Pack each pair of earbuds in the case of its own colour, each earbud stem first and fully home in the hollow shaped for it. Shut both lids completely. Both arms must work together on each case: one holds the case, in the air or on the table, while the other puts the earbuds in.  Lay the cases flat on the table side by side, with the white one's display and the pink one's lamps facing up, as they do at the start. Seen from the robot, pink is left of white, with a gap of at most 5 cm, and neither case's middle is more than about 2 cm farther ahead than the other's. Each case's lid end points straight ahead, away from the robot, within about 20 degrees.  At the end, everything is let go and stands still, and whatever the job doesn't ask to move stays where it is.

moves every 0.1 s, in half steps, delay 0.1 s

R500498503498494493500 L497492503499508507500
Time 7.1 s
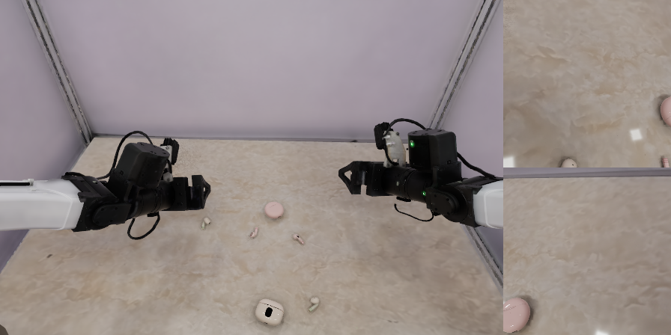C541 R559621385460550577592526530089 L466627377536557574593472477090

R499496507495488487500 L495484506498516514500
R492482506492472473500 L493472502495536528500
R480462509492456462500 L492452503496552540500
R477442498492440454500 L490438490493570545500
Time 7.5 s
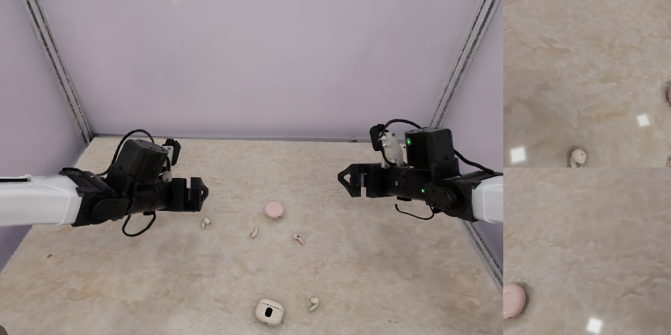C541 R558621385459557572591520536089 L464626378536563568593480469090

R477442478487428449500 L488440472492584550500
R483448448483418448500 L477438446489598547500
R488452428479412450500 L469434425487606546500
R494448404477406457500 L463418402490612534500
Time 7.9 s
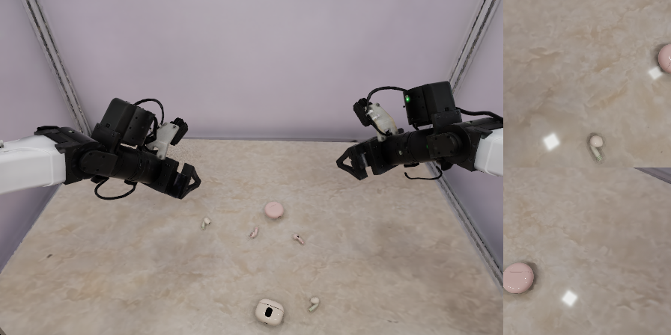C541 R555610385454566559580502560089 L462617378543572554581495442090

R497440387476402464500 L460402382491616524500
R499436373477404475500 L459396365493614510500
R502434364477408484500 L459388354494610500500
R501450377478424491500 L472408366494590492500
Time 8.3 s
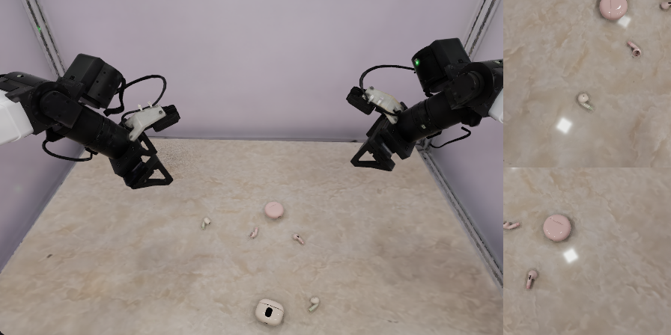C541 R555598375448578536550494587089 L455602368554579530546502411090

R501462394479440496500 L482424382494570489500
R499482422483460501500 L495456412493548490500
R497492448486476503500 L500470439494530492500
R496496466489486506500 L502476463497518492500
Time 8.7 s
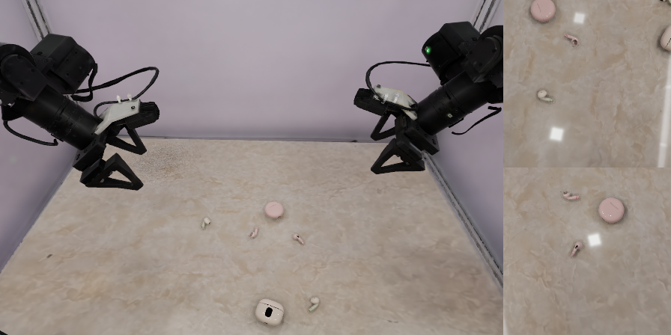C541 R555592364446582517526497597089 L452593356561579511517500401090

R495492479493492507500 L502478474498510490500
R494490486495494509500 L504476481498508490500
R494490489496494507500 L504476484500506492500
R494490492496496507500 L502478486500504492500
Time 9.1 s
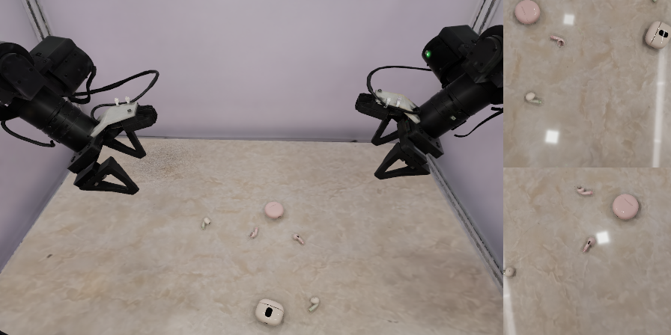C541 R556592361445583513522500597089 L452593353562578507513499401090

R496492496 L503484491500502494500
R497494497 L501490493
L498492496
L499494499
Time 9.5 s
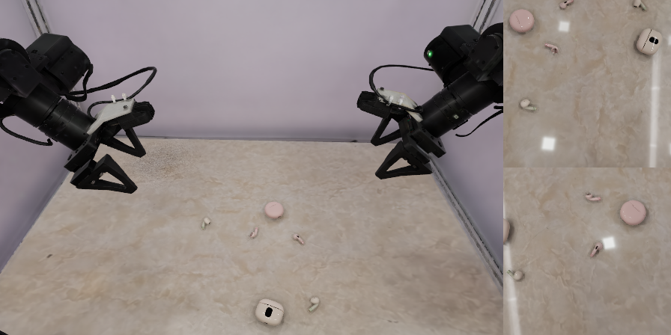C541 R555591360442581510521502598089 L452591352564576505511497401090

hold
hold
hold
hold
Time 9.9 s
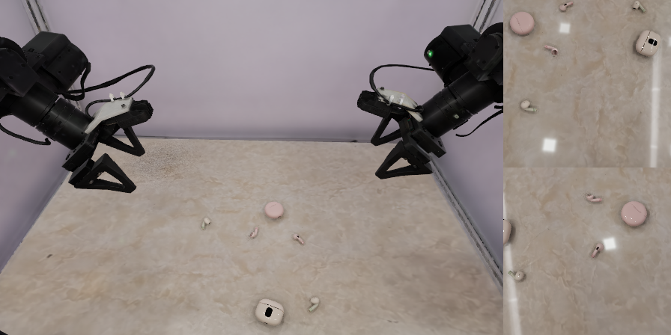C541 R555591360442581510521502598089 L452590352565576505511498401090

hold
R480506542517502502461
R460512580533504503461
R440532608537506510474
R427556618534510513500
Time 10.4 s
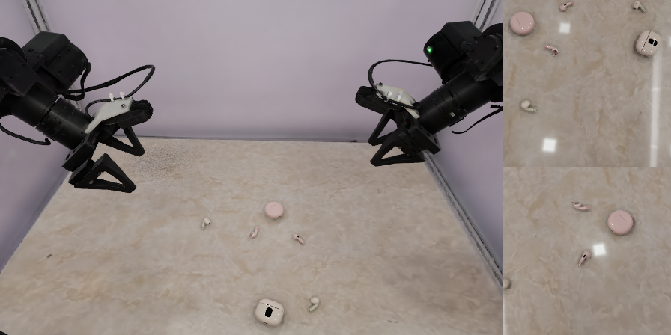C541 R553591365440579517521495598051 L452590352565576505511498401090

R417582617529514516500
R410590616529518519500
R401596602529520522500
R395596591530524526500
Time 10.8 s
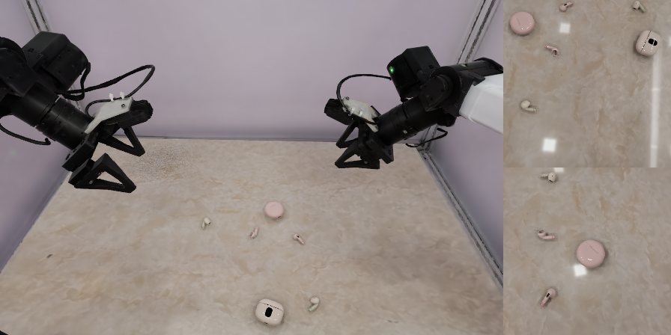C541 R541604377436573525524489596050 L452590352565576505511498401090

R397596568529524530500
R397592551528526535500
R407580528525526540500
R416570514525526543500
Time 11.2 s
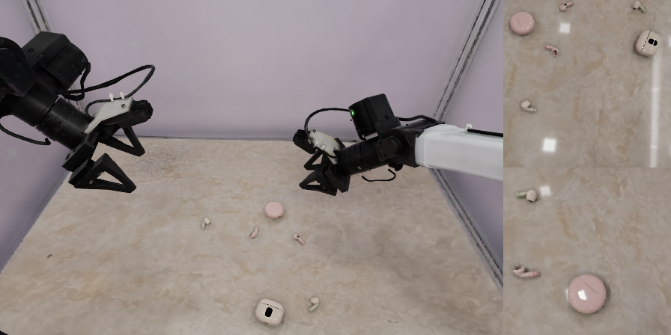C541 R525627382430563533533487594050 L452590352565576505511498401090

R432560488521526547500
R443550471518526548500
R457570449504524539500
R468588437492524529500
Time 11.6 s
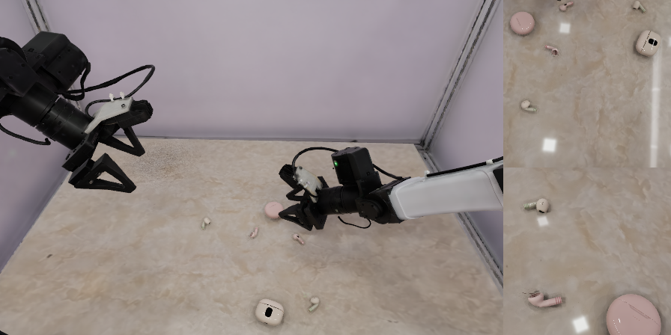C541 R517644373423552538541493591050 L452590352565576505511498401090

R475574465491520519500
R479554496495518511500
R482510519505516510500
R484486520510512510500
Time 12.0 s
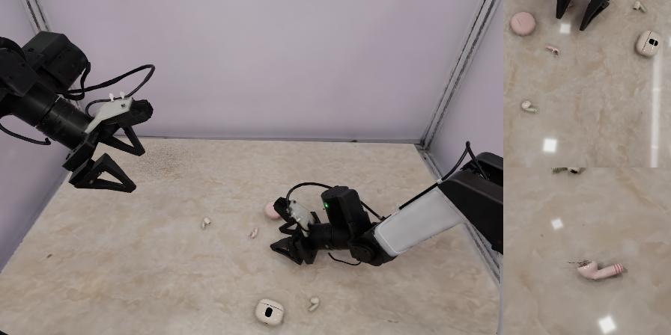C541 R514659366424554536545504589050 L452590352565576506511498401090

R484470517513510510500
R481470512514506508500
R485474510513506507500
R488476510511506505500
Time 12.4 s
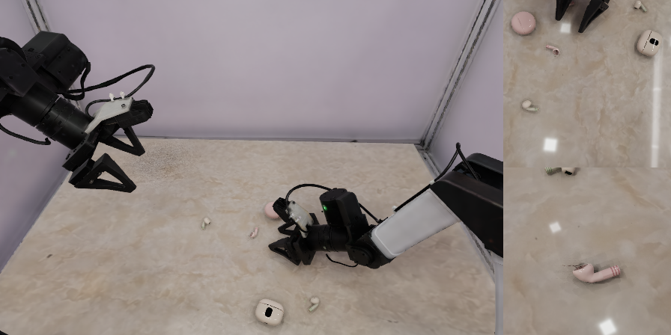C541 R513658366423552537545504589050 L452590352565576506511498401090

R490478513511508505500
R492478514510508504500
R493478513510508504500
R492480512509506505500
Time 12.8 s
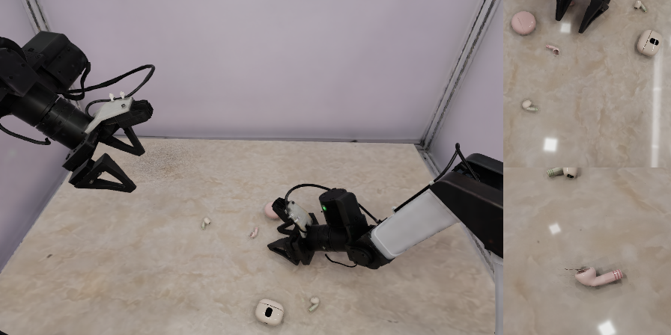C541 R513658367423552538546503589050 L452590352565576506511498401090

R492480512509506505500
R495484509507504504500
R497488506
R500494503
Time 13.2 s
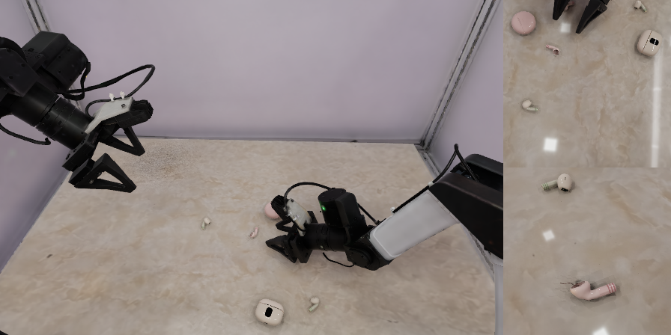C541 R512656368423549541548501588050 L452590352565576506511498401090

hold
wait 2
R496508510499494499500
R492518520496490496500
R465528522494482497500
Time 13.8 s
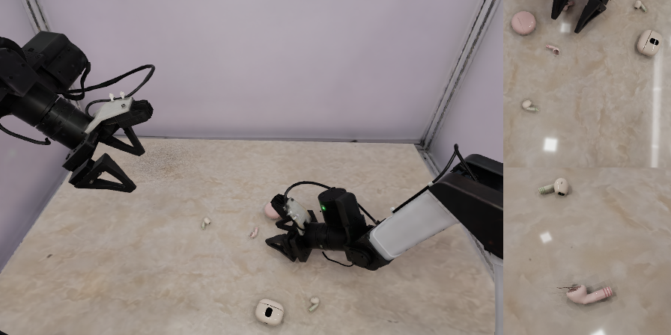C541 R511654369423547542548500588050 L452590352565576506511498401090

R442546514493476496500
R448556509491482495500
R458552507493490496500
R472542501496494496500
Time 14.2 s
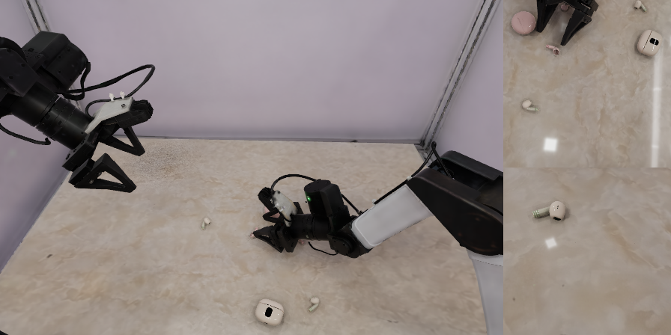C541 R504657375420546539544500590050 L452590352565576506511498401090

R479534499497494497500
R487532499497496497500
R494532500
R497526497
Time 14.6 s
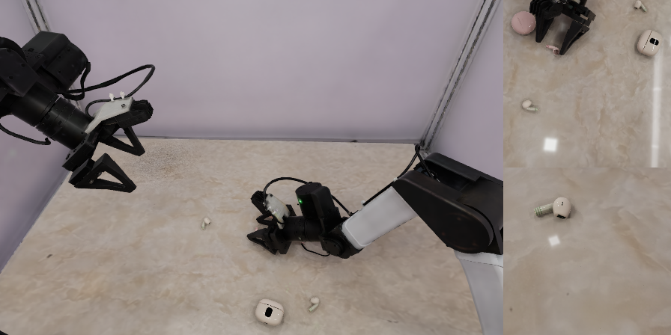C541 R501661375420547537542500591050 L452590352565576506511498401090

R497522497
R497516497
R497516497
R497516497
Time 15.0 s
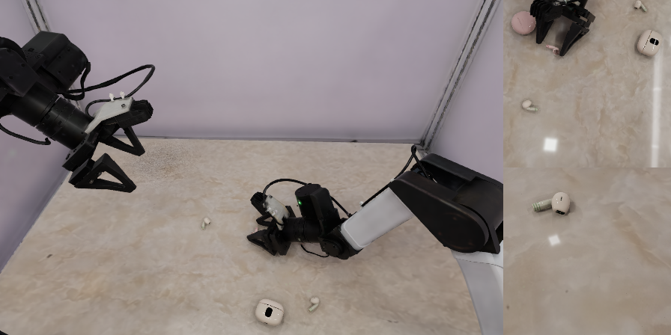C541 R501661375420547537542500591050 L452590352565576506511498401090

R497516497
R498516496
R498510496
R500508494
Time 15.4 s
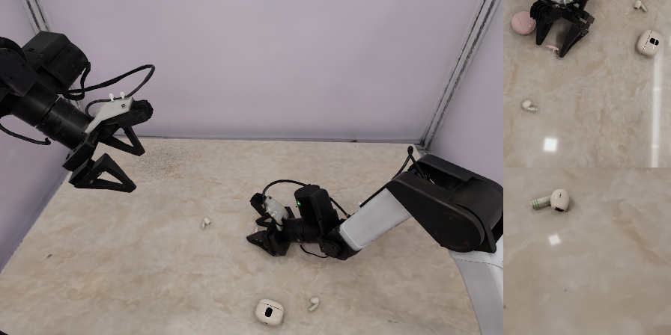C541 R500662376420547537542500591050 L452590352565576506511498401090

R501508496
R501508496
R501508496
R501508496
R503508494
R503508494
R503508494
R503508494
R503508494
R503508494
R503508494
R504506496
R504506496
R503508497
R503506497
R503506497
R503504497
R503502497
R504498496
R504496496
R504496496
R504496496
R504496496
R504496496
R504496496
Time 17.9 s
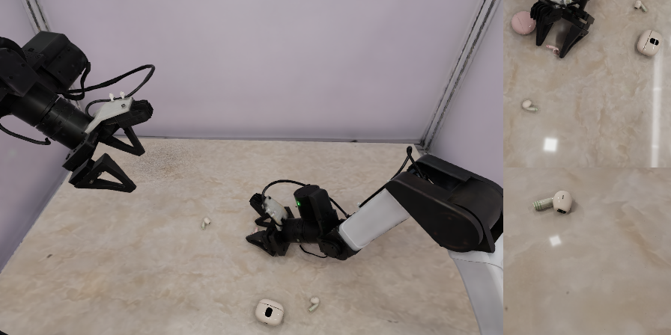C541 R500662375419547536541500591050 L452590352565576506511498401090

R503498497
R503496500
R503496500
hold
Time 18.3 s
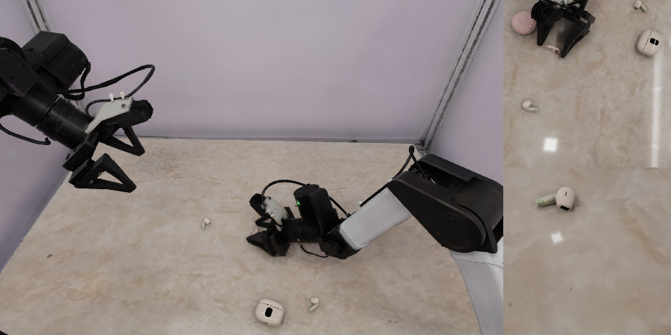C541 R500662375420548535541501591050 L452590352565576506511498401090

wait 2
R500496503
R500496503
R500496503
R499496504
R499496504
R499498504
R499498504
R499496504
R499498504
R499498504
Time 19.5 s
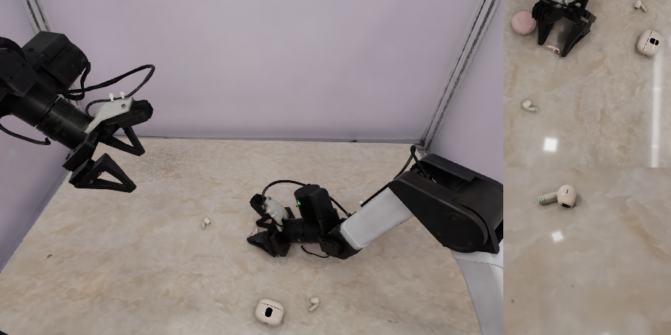C541 R501662374420549535541501591050 L452590352565576506511498401090

R499498504
R499498504
R499498504
R499498504
R500498503501500501495
R500498503501500501495
R500498503501500501492
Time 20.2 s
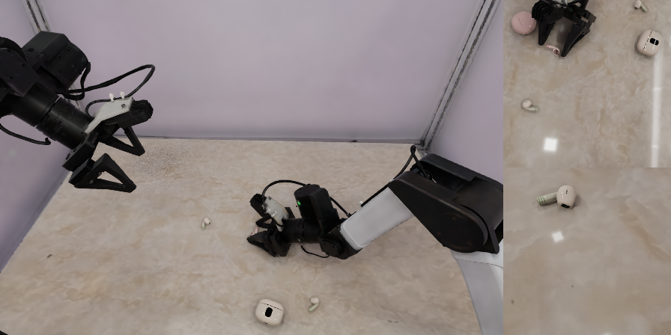C541 R501662375420549535541501591046 L452590352565576506511498401090

R499498504501500501492
R500498503501500501492
R499498501501500501492
R499498501501500501492
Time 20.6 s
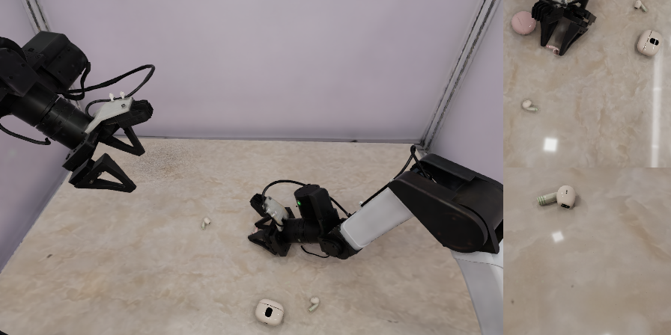C541 R501662375420549535541501591036 L452590352565576506511498401090

R499498501501500501492
R499498501501500501495
hold
hold
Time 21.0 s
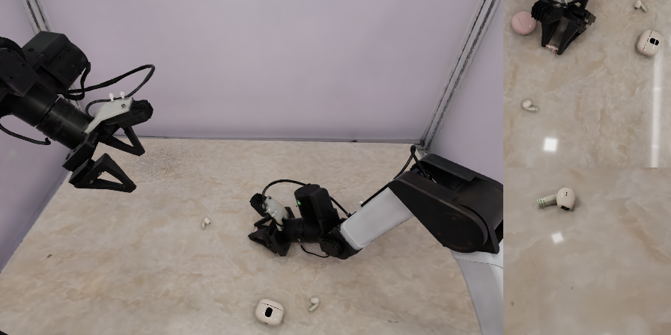C541 R500662375420548535541501591031 L452590352565576506511498401090

R500500500500500500506
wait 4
R499482501
R497460503499498501500
R505440513487504499500
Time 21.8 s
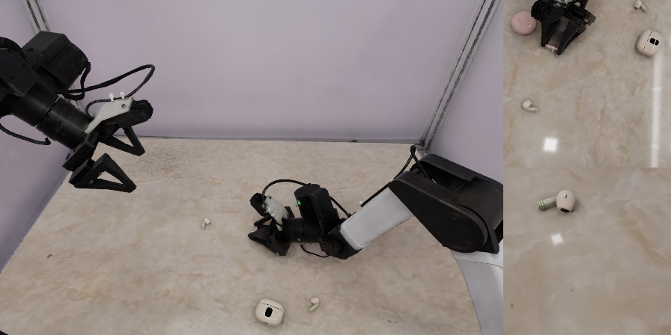C541 R500662375420548535541501591031 L452590352565576506511498401090

R511416524474510498500
R509416522452520490500
R511424521434530485500
R524442504419536478500
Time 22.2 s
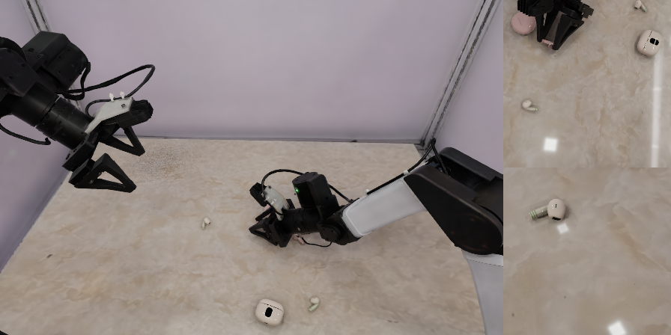C541 R500654378424556533547514587031 L452590352565576506511498401090

R542464482407542473500
R564476461401546468500
R578472452401550465500
R586472441404554462500
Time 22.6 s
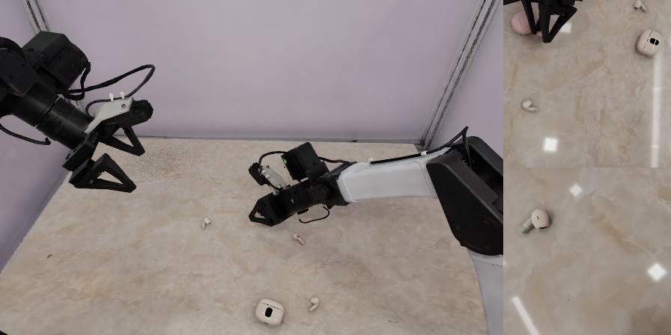C541 R504650377436574519565539565031 L452590352565576506511498401090

R589476432407556459500
R594492421408558457500
R596506415409558453500
R599526412411560449500
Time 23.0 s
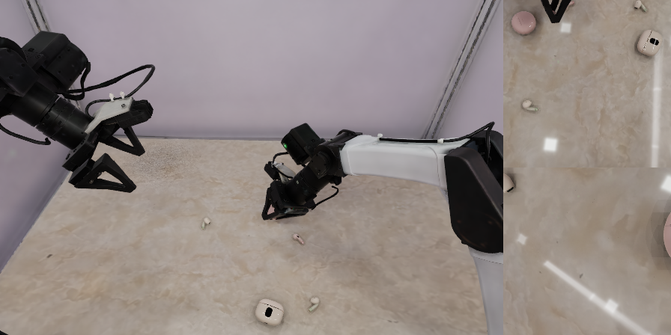C541 R512647372449586504581547534031 L452590352565576506511498401090

R596536412411560446500
R595534411415562442500
R592524411418562439500
R578518425430556446500
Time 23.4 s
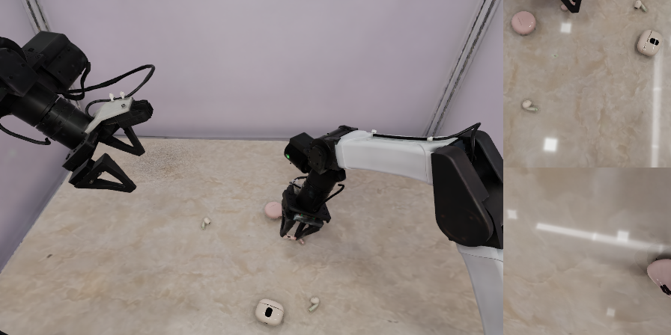C541 R523653362467592481594533493031 L452590352565576506511498401090

R568516440443550452500
R554524452458534463500
R544532459468522473500
R533526468478512479500
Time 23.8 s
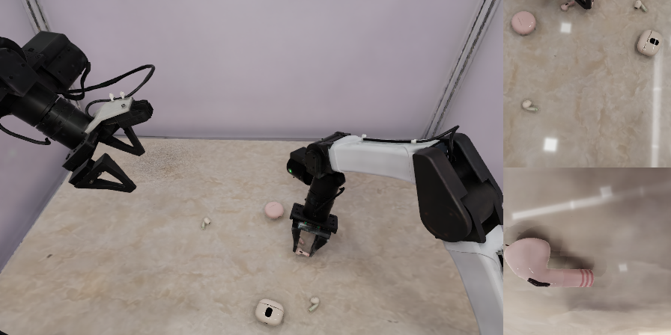C541 R529659356478591465594511468031 L452590352565576506511498401090

R529522472484506485500
R526516475485504486500
R525514477488502489500
R523508478488502489500
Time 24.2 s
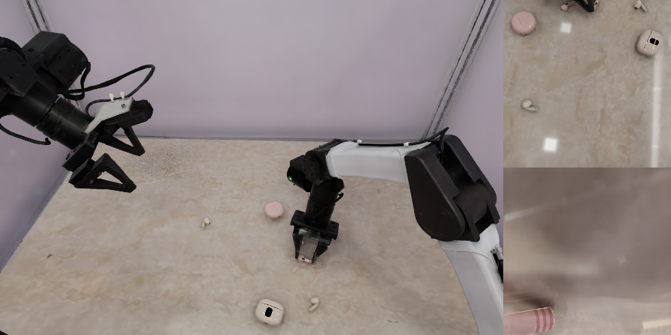C541 R531663355480590462593506464031 L452590352565576506511498401090

R523504478488502489500
R523504478487500490500
R523504478487500490500
R523504478488500492500
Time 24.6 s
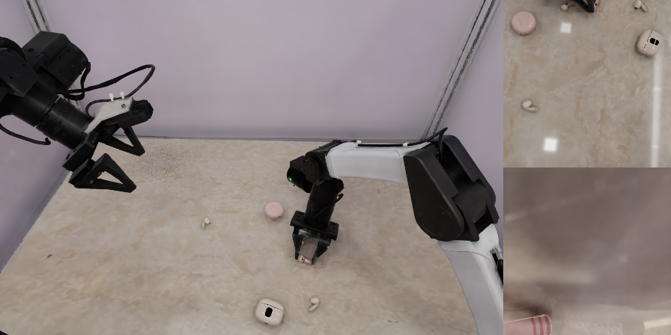C541 R531663355480590462593505464031 L452590352565576506511498401090

R523504478488500489500
R522504480490500490500
R522504480490500490500
R521502481490500490500
R518502481491500492500
R515502484493498493500
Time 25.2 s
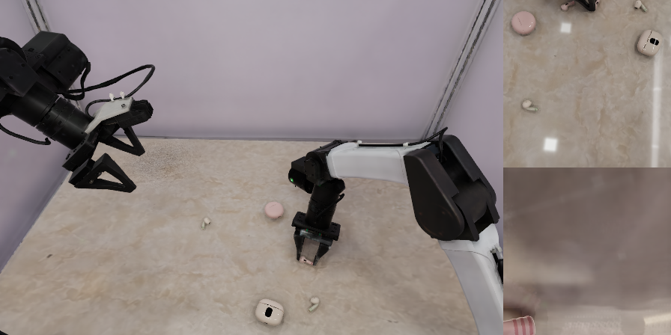C541 R532663354480590460593504463031 L452590352565576506511498401090

R511502488494498495500
R507502493
R504502498
hold
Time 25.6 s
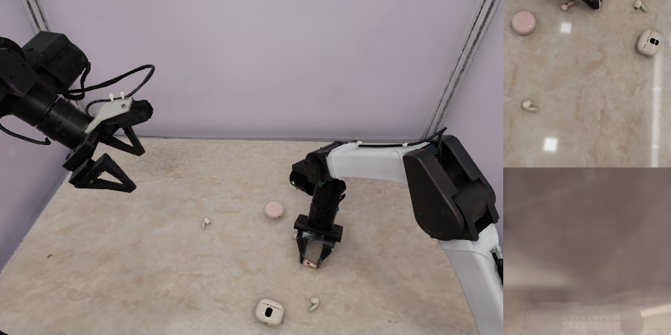C541 R533663352483589457593500463031 L452590352565576506511498401090

hold
R497502503
R499502504
R499498504503498500522
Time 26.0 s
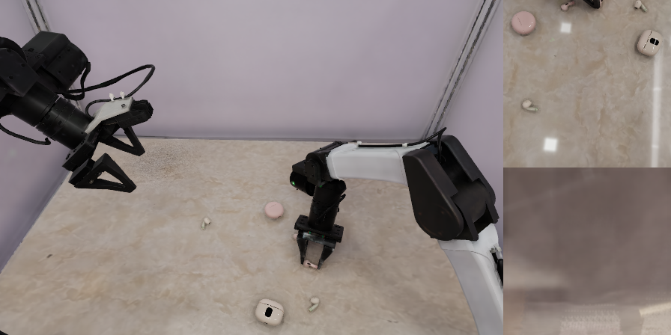C541 R534663351483588457593499463031 L452590352565576506511498401090

R497492503501500501522
R492468506503498506516
R481446515505498513500
R486438520505498510500
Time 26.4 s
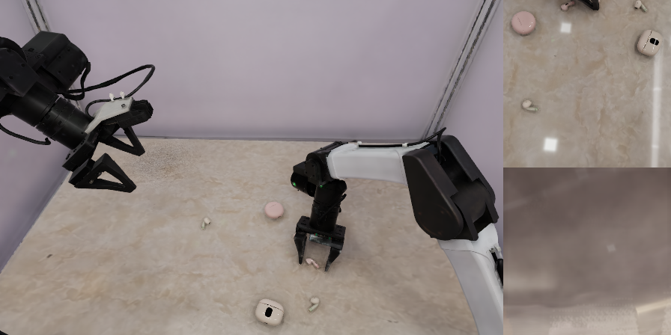C541 R535663351486588455593496463052 L452590352565576506511498401090

R492434529504498507500
R500432538506500505500
R507432545504504504500
R508434541503504506500
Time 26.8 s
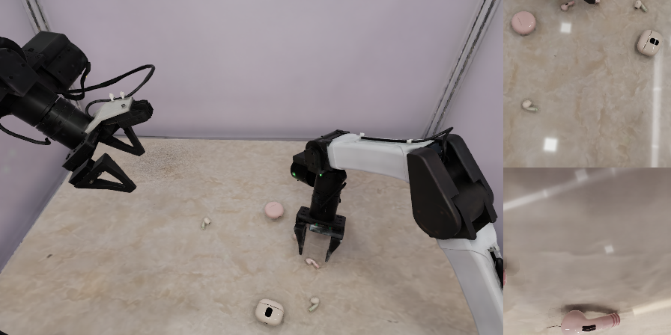C541 R536656355486589456593497464052 L452590352565576506511498401090

R505434532503502506500
R501448517502500507500
R495460506502500507500
R492470503503500508500
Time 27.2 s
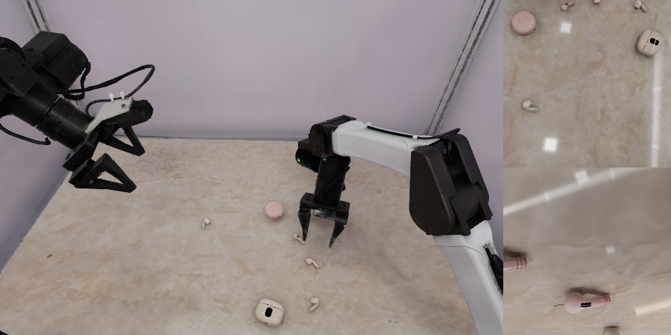C541 R538652358487589456593496464052 L452590352565576506511498401090

R489474506504500507500
R489474509506500508500
R488474510506500508500
R488476510506502508500
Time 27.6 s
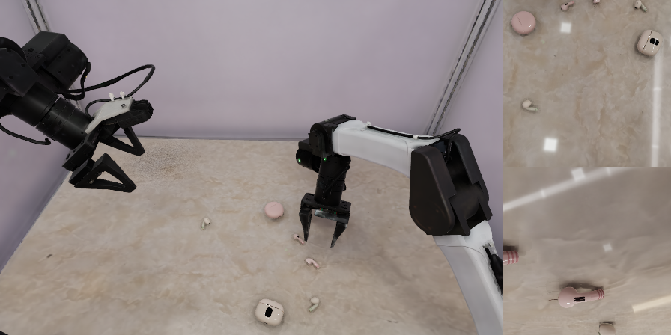C541 R538651358487588455593495464052 L452590352565576506511498401090

R487478507506502508500
R490484505504502507500
R492486503503502506500
R493486502503502506500
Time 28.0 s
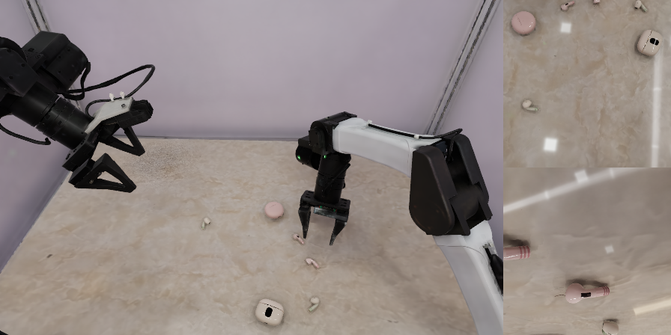C541 R537650359486589456593497464052 L452590352565576506511498401090

R494486503503502506500
R494486503
R497490503
R497494503
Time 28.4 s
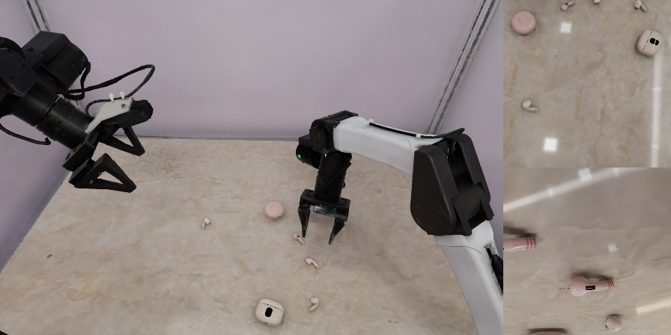C541 R536648359484589457593499463052 L452590352565576506511498401090

hold
R501506501
R501506501
R501506501
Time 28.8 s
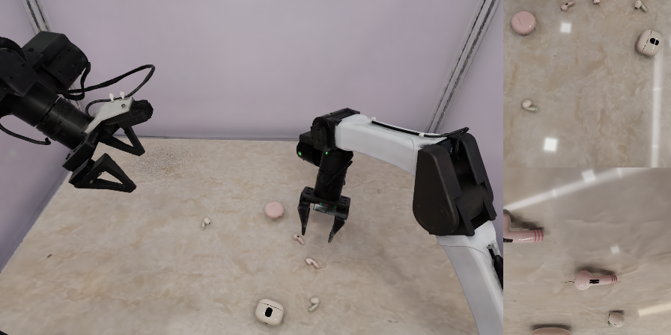C541 R536648359483589458593500463052 L452590352565576506511498401090

R503506500
R501504499
R501506499
R501504499
R501504499
R501504499
R486504500511500497500
R468506502523502496500
R466494495536510485500
